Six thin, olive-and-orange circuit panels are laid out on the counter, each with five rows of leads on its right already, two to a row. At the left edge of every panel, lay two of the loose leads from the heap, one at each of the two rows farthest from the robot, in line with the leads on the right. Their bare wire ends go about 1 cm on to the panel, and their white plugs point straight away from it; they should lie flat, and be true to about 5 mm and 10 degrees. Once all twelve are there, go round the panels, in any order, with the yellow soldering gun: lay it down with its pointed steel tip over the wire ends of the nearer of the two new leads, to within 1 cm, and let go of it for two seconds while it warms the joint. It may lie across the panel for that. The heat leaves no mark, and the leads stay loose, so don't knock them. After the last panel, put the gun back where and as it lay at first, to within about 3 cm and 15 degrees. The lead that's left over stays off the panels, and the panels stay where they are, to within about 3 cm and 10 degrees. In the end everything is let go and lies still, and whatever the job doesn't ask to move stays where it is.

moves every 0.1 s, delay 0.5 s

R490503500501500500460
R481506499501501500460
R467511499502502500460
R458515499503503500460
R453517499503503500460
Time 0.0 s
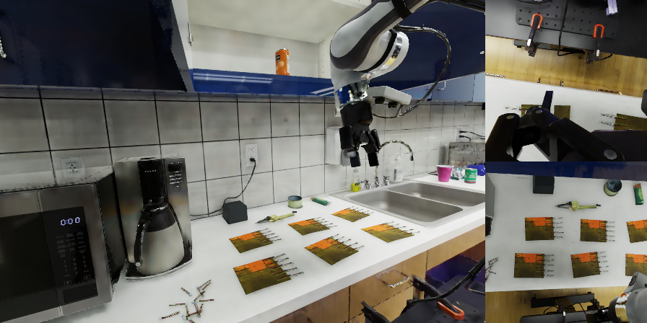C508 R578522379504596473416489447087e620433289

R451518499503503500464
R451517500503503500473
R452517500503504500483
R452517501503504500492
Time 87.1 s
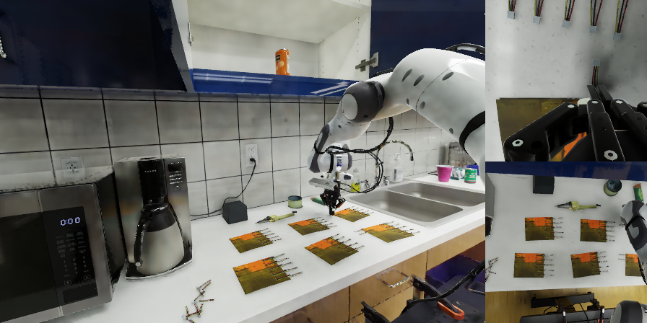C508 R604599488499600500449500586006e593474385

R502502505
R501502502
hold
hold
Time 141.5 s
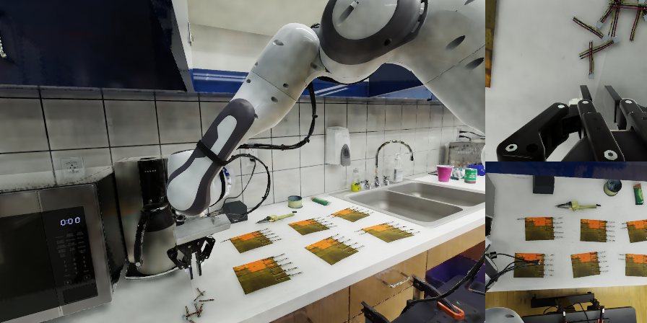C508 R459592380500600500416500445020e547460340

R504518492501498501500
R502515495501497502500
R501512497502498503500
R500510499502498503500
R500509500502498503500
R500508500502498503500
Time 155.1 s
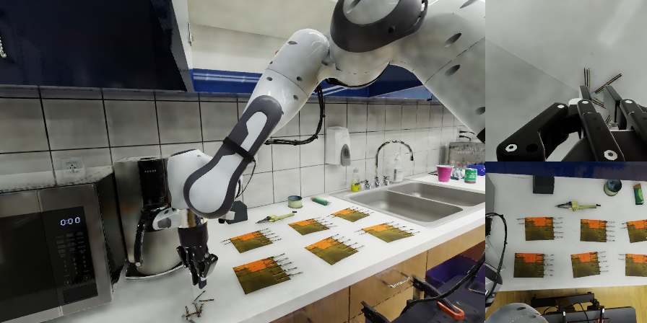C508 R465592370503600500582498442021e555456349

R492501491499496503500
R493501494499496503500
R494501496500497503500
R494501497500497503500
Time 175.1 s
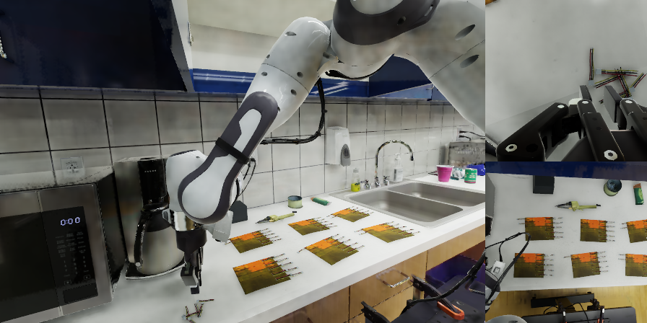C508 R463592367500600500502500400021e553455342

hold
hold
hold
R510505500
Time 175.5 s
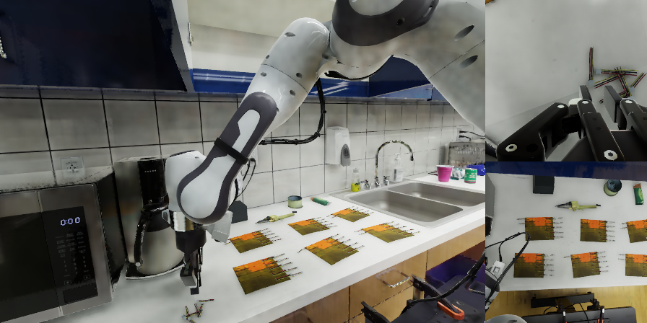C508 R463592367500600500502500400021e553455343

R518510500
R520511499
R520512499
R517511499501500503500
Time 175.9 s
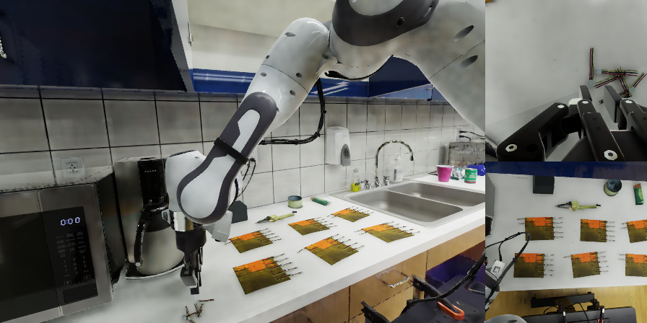C508 R463592367500600499503499400021e553455343

R515509499501500504500
R512506499501499504500
R510505500501499503500
R508504500501499503500
R506504501501499503500
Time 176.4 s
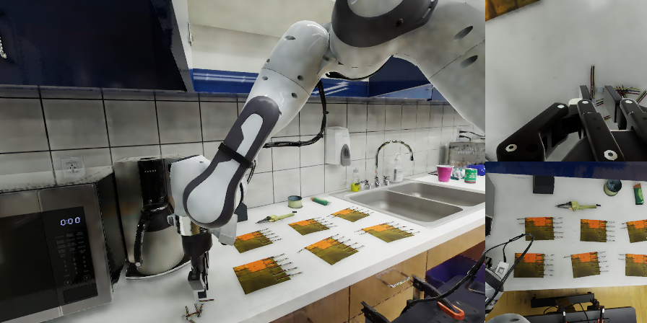C508 R468596367503600499503499400021e553455343

R504505501501499503500
R503506501501500503500
R502506501502500503500
R501507501502500503500
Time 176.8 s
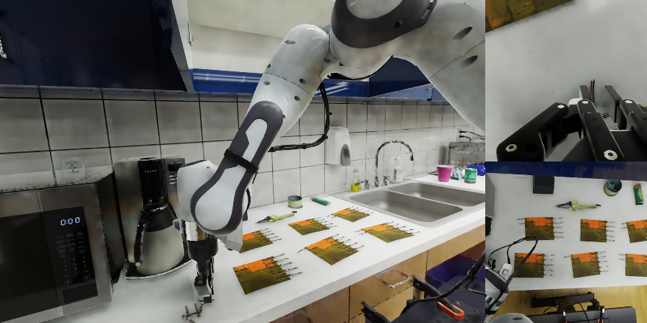C508 R471599367503600499503499400021e553455343

R500506501501500503500
R500505500501499503500
R499504500502499503500
R499503501502499503500
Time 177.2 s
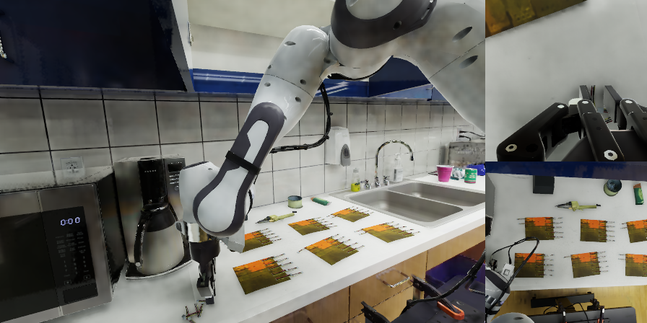C508 R472600367503600499503499400021e553455343

R499503501502499503500
R500503500
R501503500
R502503500
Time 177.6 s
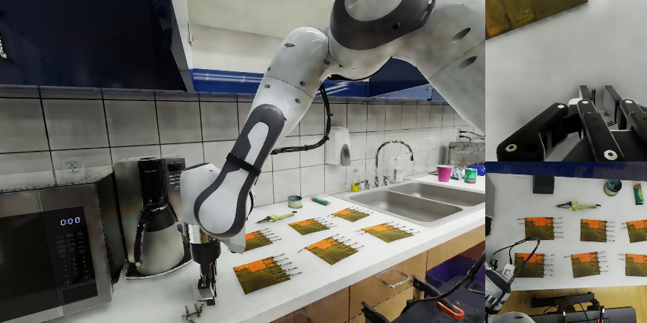C508 R473600367503600499503498400021e553456343

R502502500
R502502500
R502502500
R502502500
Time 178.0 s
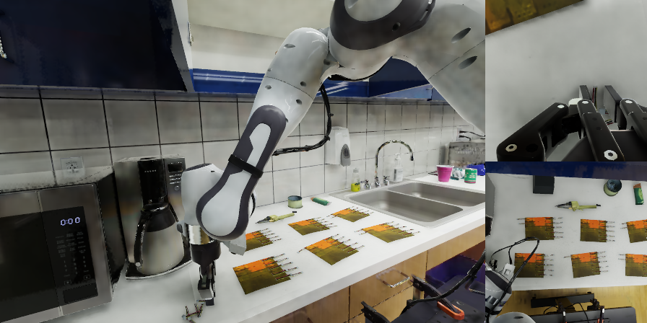C508 R472601367501600500505500400021e553455343

R502502500
R502502500500502500480
R502502500500502500480
R503502499499501500482
R502503498499501500492
R502502497
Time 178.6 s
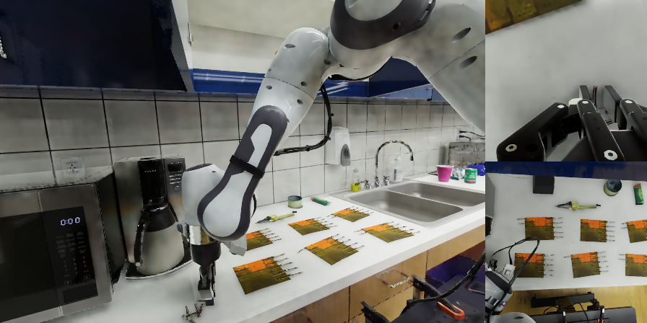C508 R472601367500600500505500400021e553455343

R502502497
R502502497
R502502497
R502502497
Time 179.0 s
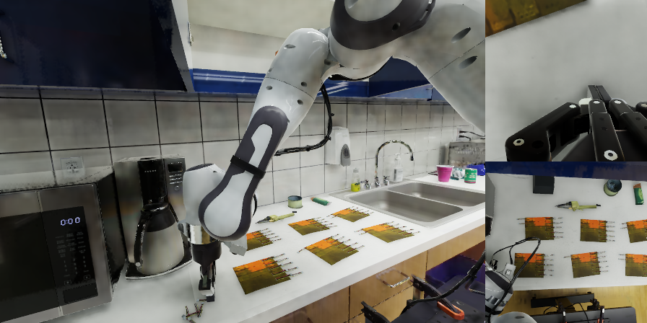C508 R472601367500600501504501400003e553455344

R502502497
R502502497
R502498497
R502494497
R502488497
R502482497
R502473497
R502466498
R503469498
R505475497
R506482496
R506487495498500498497
R504490496
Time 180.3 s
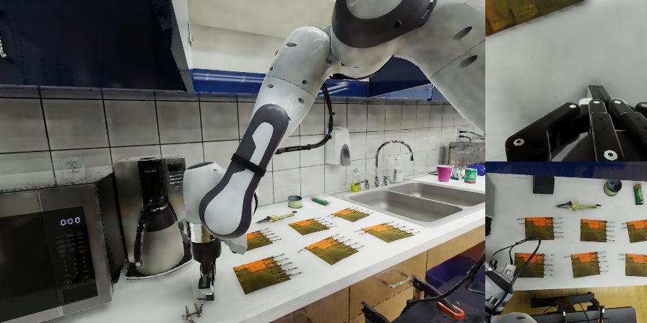C508 R472600367499600500503500400003e554455344

R502493498
R501496500
hold
hold
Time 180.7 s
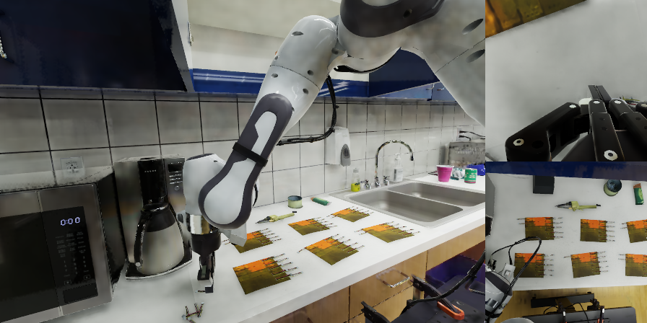C508 R472594367498600501503501400003e556452342

hold
R499502500
R498501500
R498501500
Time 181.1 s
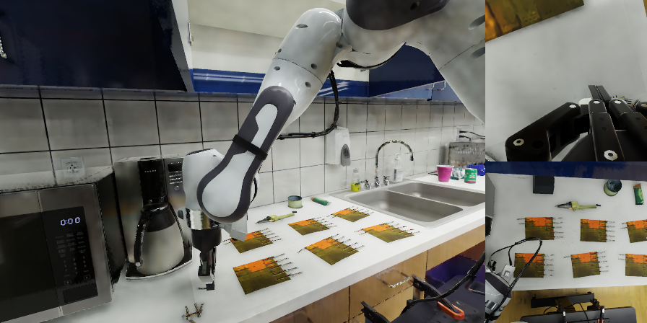C508 R473592367500600500503500400003e558450342

R498501500
R498501500
R498501500
R498501500
R507501505500499500497
R515501510500498500497
R527501516500496500497
R536500521500495500497
R540498522501494501497
R541496522501493502497
R541494521501493503497
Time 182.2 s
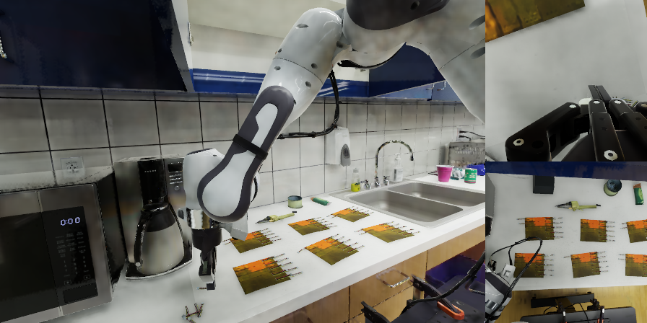C508 R473592367500600500504500400003e558450342

R542494520501492503497
R541494520502493503497
R541494520502493503497
R541494519502493502497
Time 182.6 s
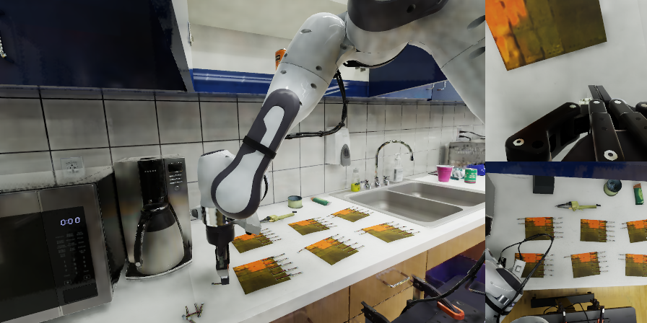C508 R483593374502600499509498400003e562449344

R541494520502493502497
R540494521502493503497
R540495521502492503497
R540495521502492503497
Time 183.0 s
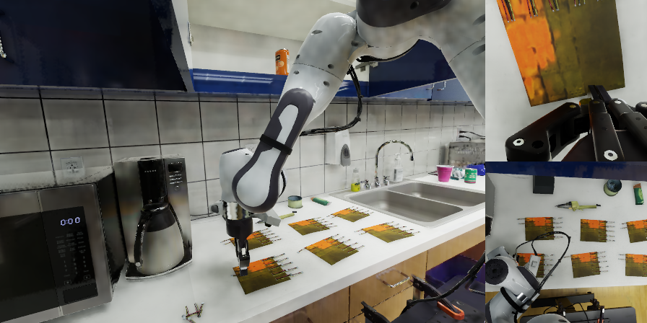C508 R495593381502600498516498401003e568446346

R540495521502493503498
R539495521502493503498
R538495521502493502498
R538494521502493502498
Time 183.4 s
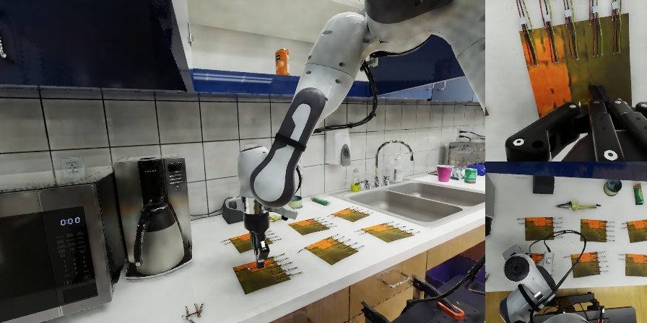C508 R508593388502600498522498403003e573443347

R538494522502493503498
R538495522502493503498
R539495523502493503498
R538496522502493502498
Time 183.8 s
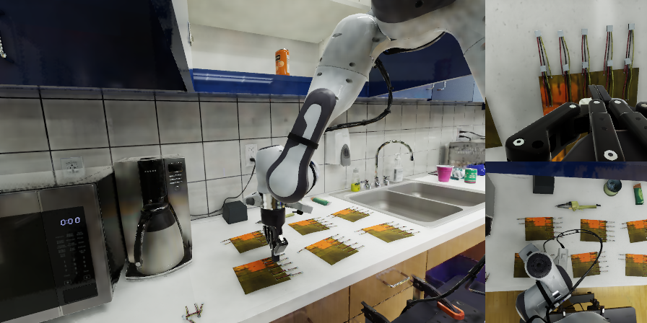C508 R520593395502600498530498405003e579441348

R538496523503493502498
R535498521503493502498
R531500519503494502498
R526501517503495502498
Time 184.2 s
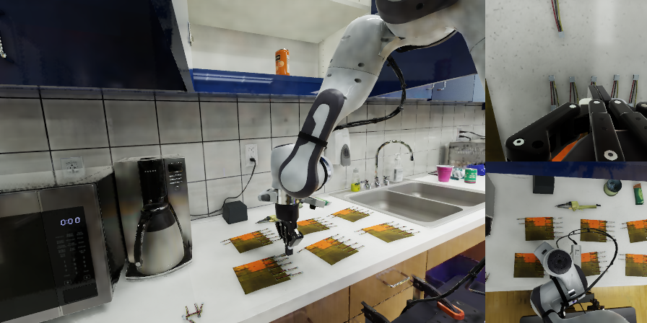C508 R533593402502600498536497407003e584440350

R516501512503496502498
R511504510503497502498
R508507508503497502498
R508510508503497501498
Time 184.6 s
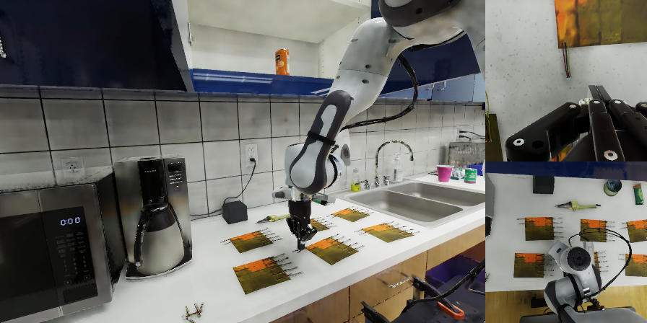C508 R544593408501600497542497409003e588440351

R508511509503497501498
R507511509503498501498
R504511508503498501498
R502512508503498501498
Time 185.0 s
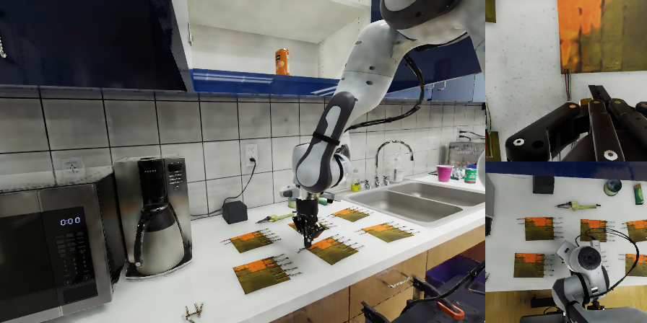C508 R550593411501600497546497411003e591440352

R501513507503498501498
R500512508503499501498
R500509508
R499506508
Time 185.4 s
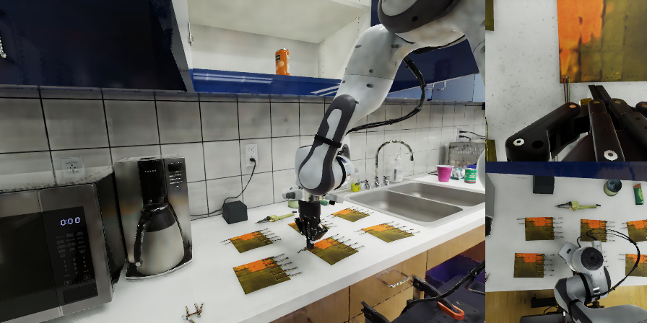C508 R552595412501600497547497412003e591441354

R498504508503499501498
R498503509503499501498
R498503509503499501498
R499503507
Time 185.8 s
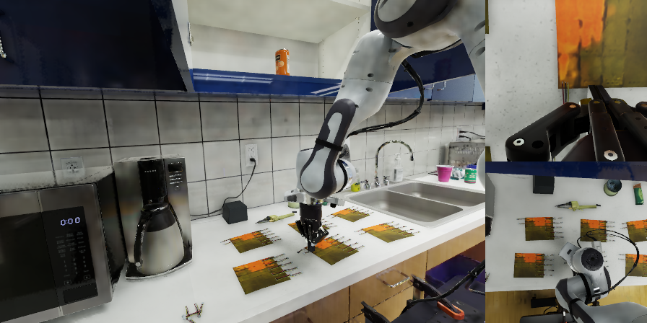C508 R553598412501600497547497412003e591442356

R499503505
R498502502
R498500501
hold
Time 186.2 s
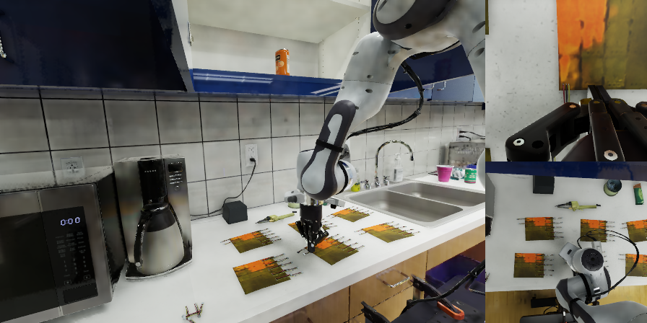C508 R553599413500600498548498412003e591442356

hold
hold
hold
hold
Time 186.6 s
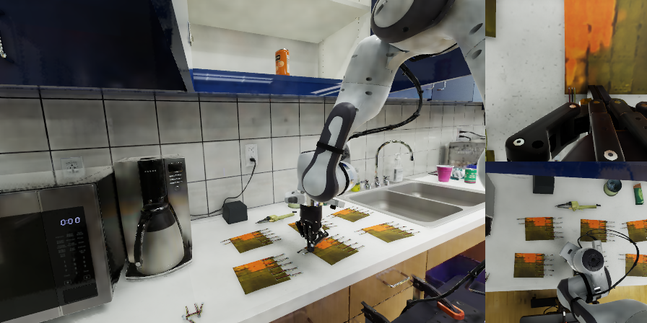C508 R553599414499600500549500413003e591443357

R501499499500500500515
R501499499500500500515
R501499499500500500514
hold
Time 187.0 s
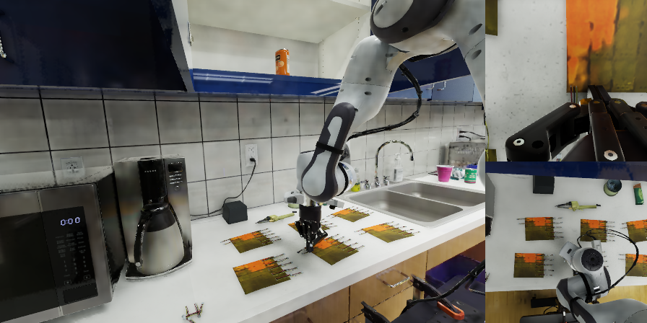C508 R552599414499600500548500412003e590443357

hold
hold
hold
hold
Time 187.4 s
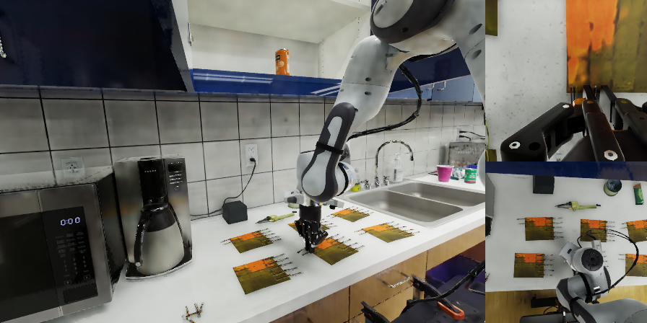C508 R552599414499600500548500412015e590443357

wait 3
R499490498500503500500
R497481497500506500500
R487477490499514500500
R477475482499520499500
R468480475498524499500
R462486470498526499500
R461492469497527500500
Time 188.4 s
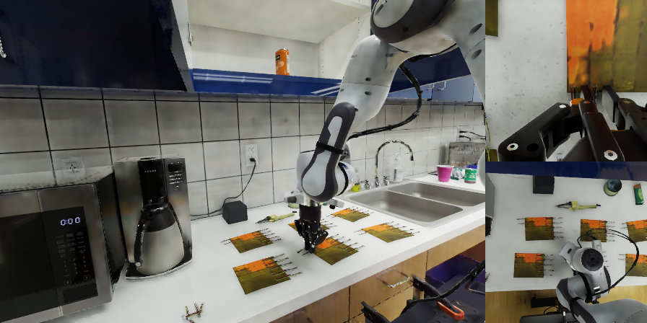C508 R552599415499600500547501412018e590443357

R463496470497528500500
R465498472497528499500
R466498474498528499500
R466498476498528499500
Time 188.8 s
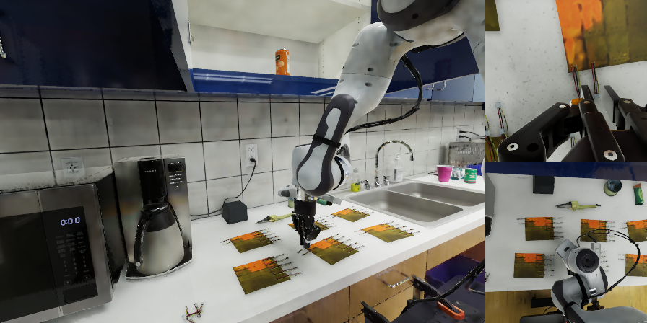C508 R547594413499600502533502406018e589440352

R464497477498528499500
R463497478498528499500
R462498479497528499500
R462499479497528499500
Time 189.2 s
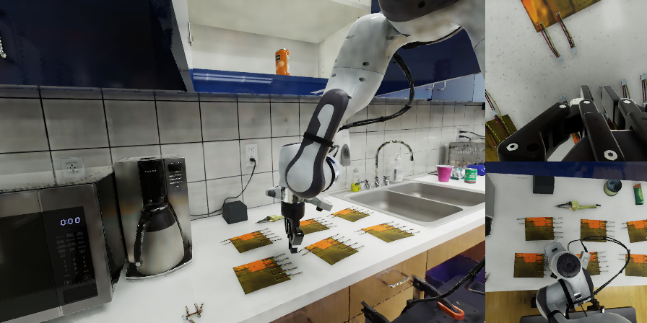C508 R534592403498600502503502400018e584439348

R461501479497528498500
R461503479497528498500
R460505478497528498500
R460506478497528498500
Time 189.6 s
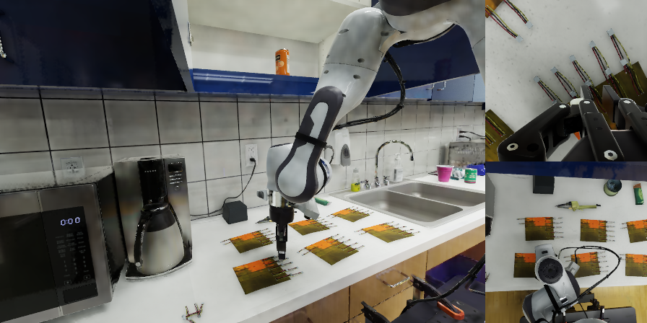C508 R523592396498600502475502403018e579440345

R460507479497528498500
R460507479497528498500
R459507479497529498500
R459507479497529498500
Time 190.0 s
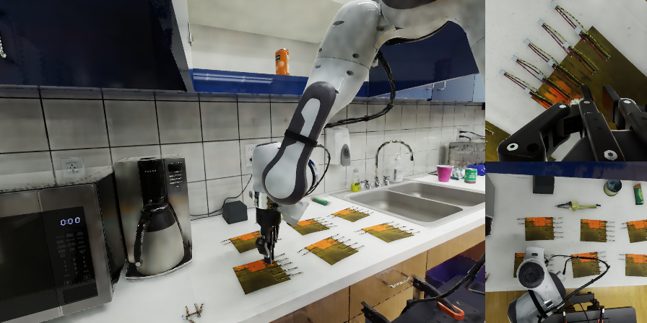C508 R513590390498600503452501412018e576440342

R459507478497528498500
R459507478497528498500
R459507478497528498500
R459508478497528498500
